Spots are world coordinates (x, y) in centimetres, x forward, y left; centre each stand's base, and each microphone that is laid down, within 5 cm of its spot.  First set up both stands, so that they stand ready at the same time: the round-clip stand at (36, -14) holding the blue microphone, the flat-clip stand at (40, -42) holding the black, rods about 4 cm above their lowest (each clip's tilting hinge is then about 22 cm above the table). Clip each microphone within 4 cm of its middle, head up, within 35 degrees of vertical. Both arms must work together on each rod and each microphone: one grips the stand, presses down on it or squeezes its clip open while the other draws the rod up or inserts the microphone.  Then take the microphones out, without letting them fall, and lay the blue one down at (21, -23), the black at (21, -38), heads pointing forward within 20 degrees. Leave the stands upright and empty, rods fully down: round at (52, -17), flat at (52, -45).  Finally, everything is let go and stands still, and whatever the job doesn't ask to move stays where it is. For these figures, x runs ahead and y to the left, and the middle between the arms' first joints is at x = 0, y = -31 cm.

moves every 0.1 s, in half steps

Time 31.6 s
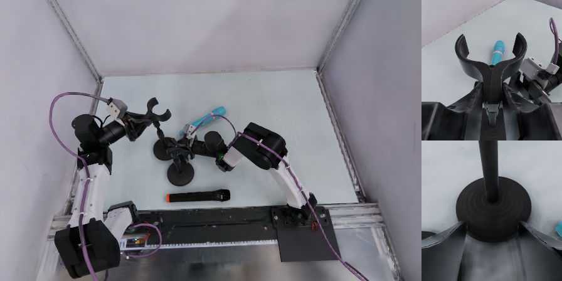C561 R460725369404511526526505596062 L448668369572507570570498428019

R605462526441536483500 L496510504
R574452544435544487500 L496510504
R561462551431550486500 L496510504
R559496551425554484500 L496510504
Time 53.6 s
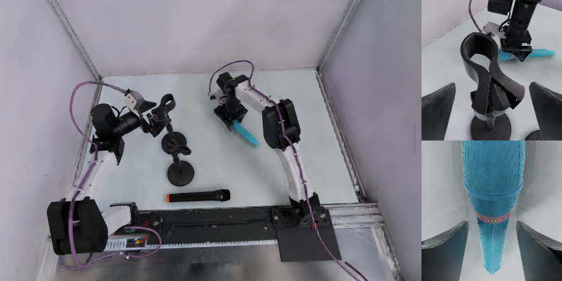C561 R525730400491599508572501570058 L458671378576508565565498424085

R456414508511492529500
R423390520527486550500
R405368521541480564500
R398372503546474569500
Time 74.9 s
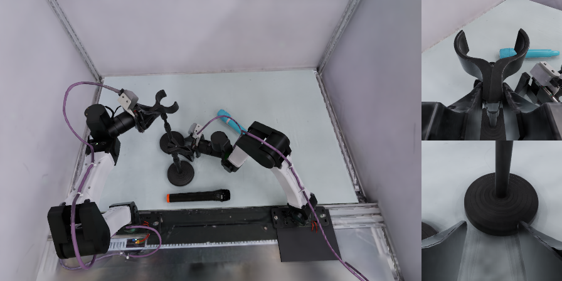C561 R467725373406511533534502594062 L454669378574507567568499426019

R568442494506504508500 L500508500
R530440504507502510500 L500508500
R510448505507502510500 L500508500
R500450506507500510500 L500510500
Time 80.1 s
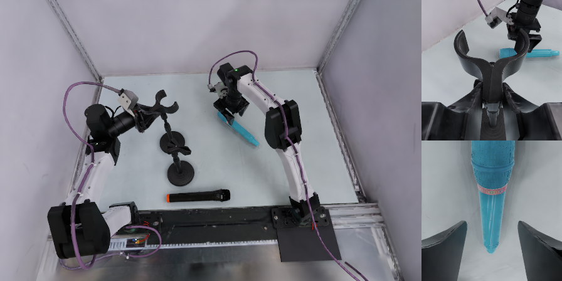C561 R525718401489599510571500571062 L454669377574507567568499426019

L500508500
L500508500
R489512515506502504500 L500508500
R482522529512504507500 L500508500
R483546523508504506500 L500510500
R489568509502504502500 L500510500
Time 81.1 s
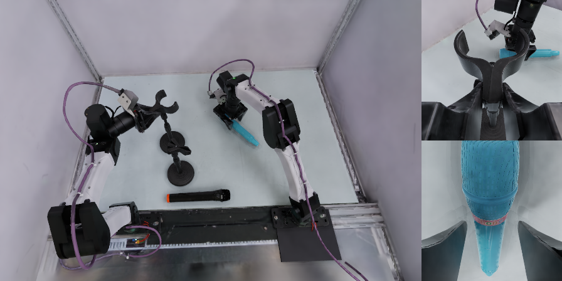C561 R525730402490599511571500571062 L454669377574507567568499426019

R492526504500504502500 L500508500
R496524500 L500508500
R496520498 L500510500
R494512498 L500508500
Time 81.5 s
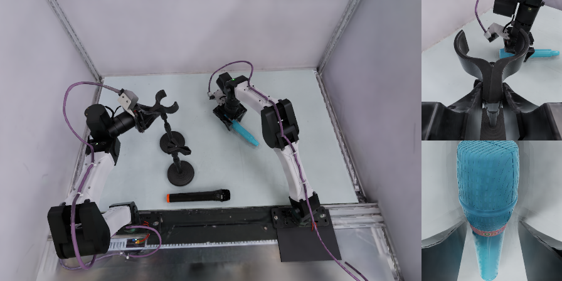C561 R524732403490599510571500571062 L454669377574507567568499426019

R494510498500504502460 L500510500
R494510498500504502460 L500508500
R494508498500504502460 L500508500
R496508498500504502467 L500508500
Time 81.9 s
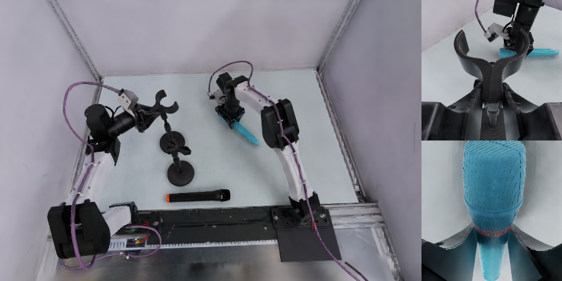C561 R524732403490599511571500570034 L454669377574507567568499426019

R503508488496504500467 L500510500
R509508476490502495467 L500510500
R503490480492500500490 L500510500
R497472484492498504490 L500508500
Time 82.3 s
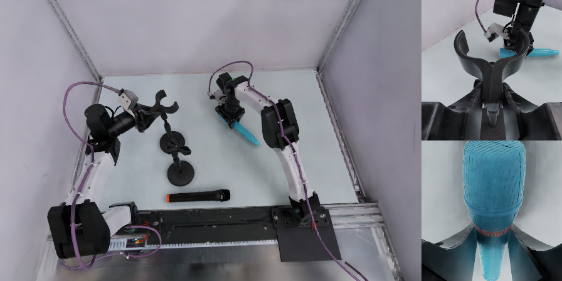C561 R524732403490599511571500570034 L454669377574507567568499426019

R460434508507492520490 L500508500
R424394534522486539490 L500508500
R396356537537478558490 L500510500
R380324532548470571490 L500508500
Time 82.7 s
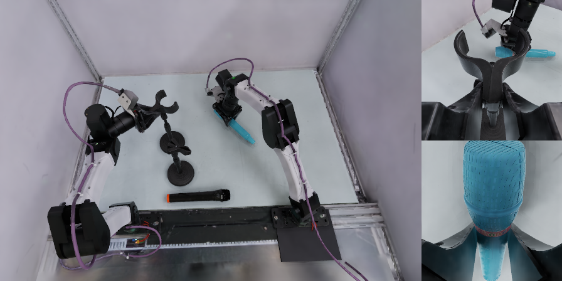C561 R518727405477596514569506572034 L454669377574507567568499426019

R381294520556466579490 L500510500
R387278514560464583490 L500508500
R395276519562466583490 L500510500
R403284519562466583490 L500508500
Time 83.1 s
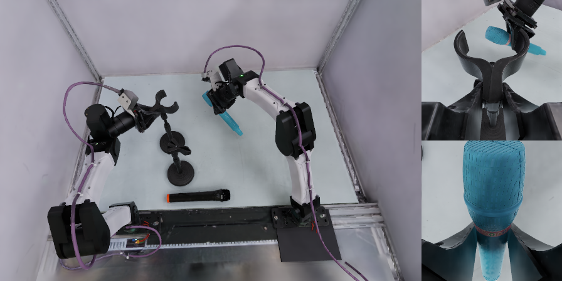C561 R504704406444578529558511581034 L454669377574507567568499426019

R407288515562466581490 L500508500
R411284509562466581490 L500508500
R408274497564464581490 L500508500
R407264485568462582490 L500510500
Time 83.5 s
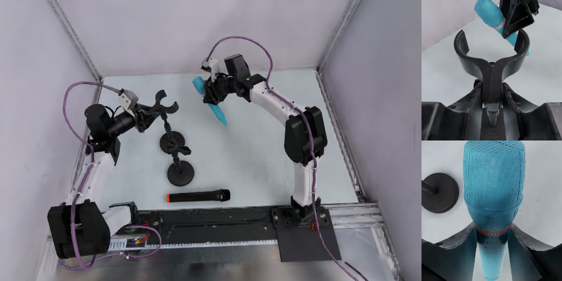C561 R493686408420549534544510589034 L454669377574507567568499426019

R402266463566458580490 L500510500
R399272445566456578490 L500508500
R394308418557454565490 L500508500
R397340402547454557490 L500508500
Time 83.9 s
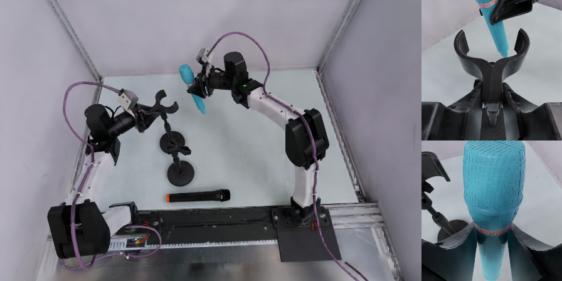C561 R477668403405515526527502596034 L454669377574507567568499426019

R421376412536464540490 L500510500
R444404429528472530490 L500510500
R474428457521484521490 L500510500
R491444476515492515490 L500510500
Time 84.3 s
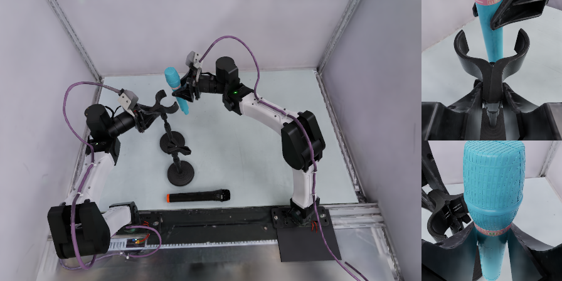C561 R467660393401502514514496599034 L454669377574507567568499426019

R501452488513496511490 L500508500
R503454490512496509490 L500508500
R502454492512498509490 L500508500
R502454492512498509490 L500508500
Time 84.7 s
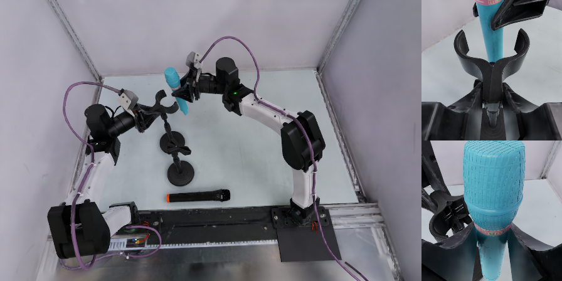C561 R467659393401501513513496599034 L454669377574507567568499426019

R502456492512498509490 L500508500
R504460494510498507490 L500508500
R504464494508498506490 L500510500
R504468494506500504490 L500510500
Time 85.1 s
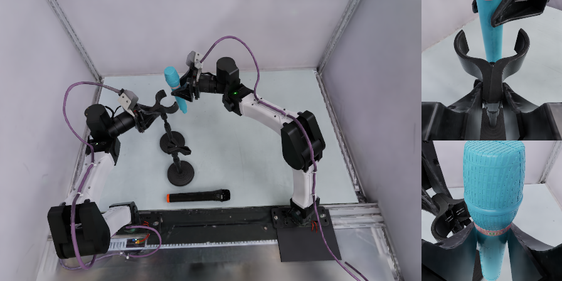C561 R467658392401499512512494599034 L454669377574507567568499426019

R504470494506500504490 L500510500
R502476496 L500508500
R500484498 L500508500
R498496502 L500508500
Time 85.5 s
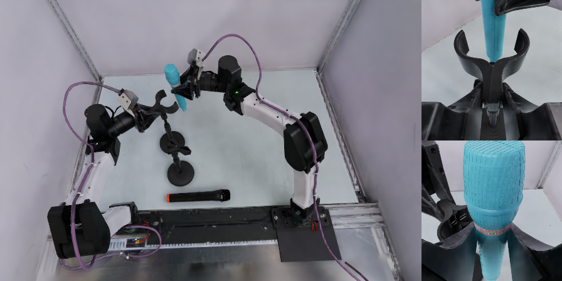C561 R468654392401497512512492599034 L454669377574507567568499426019

R498502504 L500510500
R500502504 L500510500
R498504504 L500510500
R500508504 L500510500
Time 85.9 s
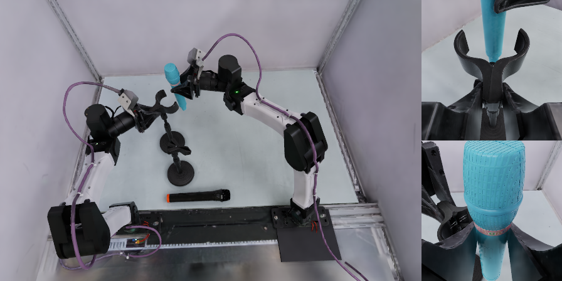C561 R468653392401496512512491599034 L454669377574507567568499426019

R498508502 L500508500
R498510502 L500508500
R498510502 L500508500
R500510504 L500510500
R500510504 L500510500
R492512502498504496490 L500510500
R484516501498508494490 L500508500
R471516488498508494490 L500508500
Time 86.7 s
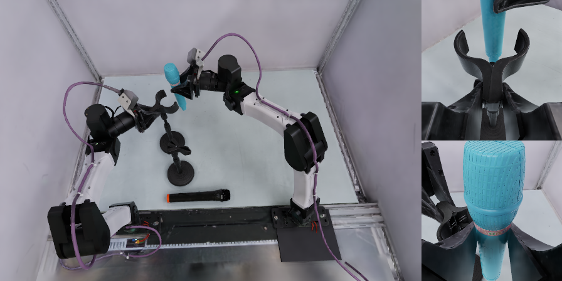C561 R467653392401497513513491599034 L454669377574507567568499426019

R457514476500506494490 L500508500
R448510463 L500508500
R446506459502500496490 L500508500
R459504472 L500508500
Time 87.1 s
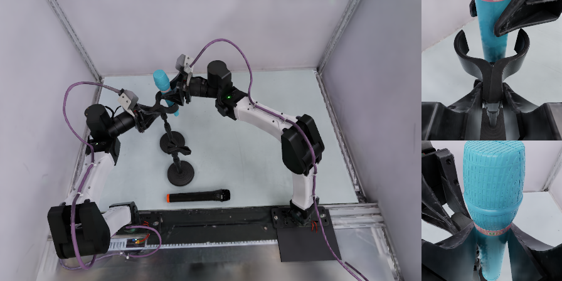C561 R459653384401498512512491599034 L454669377574507567568499426019

R471506482502500496490 L500508500
R486512497 L500510500
R492516506 L500510500
R494518508 L500510500
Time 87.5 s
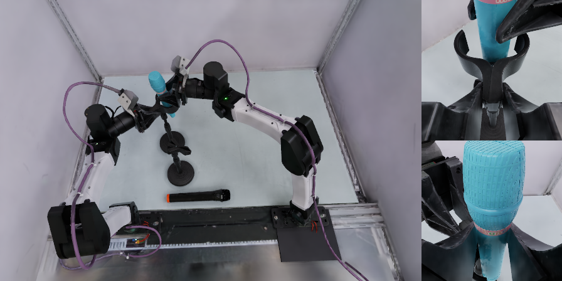C561 R457652382401498511511491599034 L454669377574507567568499426019

R494518508 L500508500
R494518506 L500508500
R494520506 L500508500
R494520506 L500510500
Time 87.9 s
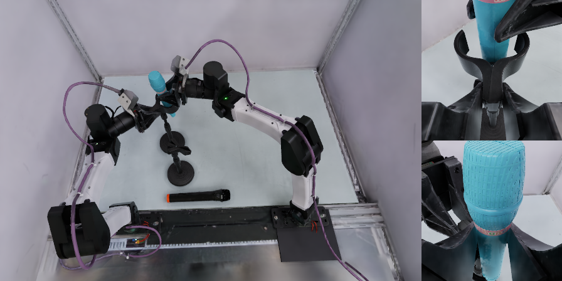C561 R457652383401498512512490599034 L454669377574507567568499426019

R496518504 L500510500
R496514504 L500508500
R498506502 L500508500
L500508500
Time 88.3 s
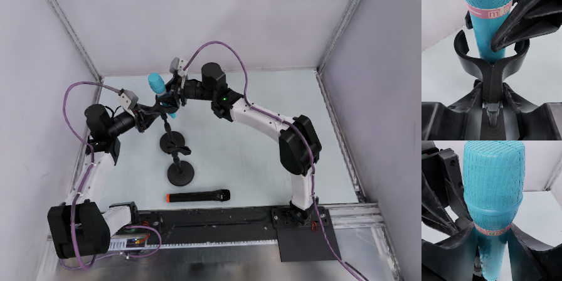C561 R457655383401500512512490599034 L454669377574507567568499426019

R500496498 L500510500
R500496498 L500510500
R500496498 L500510500
R500496498 L500508500
L500508500
R500496498 L500508500
L500510500
L500508500
L500508500
L500504502500500500514
L500500502502500500508
L500500502504500500519
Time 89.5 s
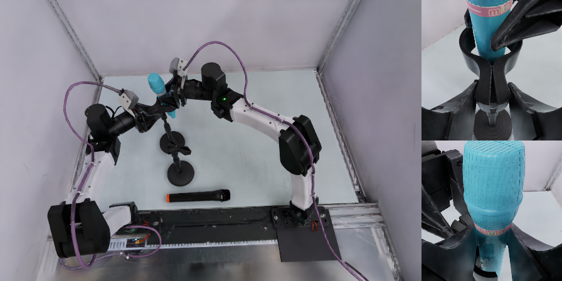C561 R456655383401500512512490599034 L454670378574508567567498426034

L500498504504498500505
L498498502504498500540
L498496502504498500540
L498496502506498500534
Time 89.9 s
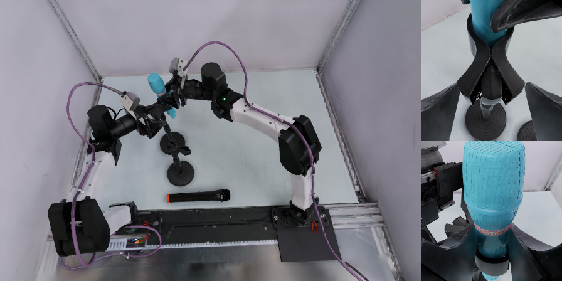C561 R456655383401500512512490599034 L455676376574514565567488426079

L495462510522498503510
L495436516534498504500
L495434516534498504500
L495436516534498504500
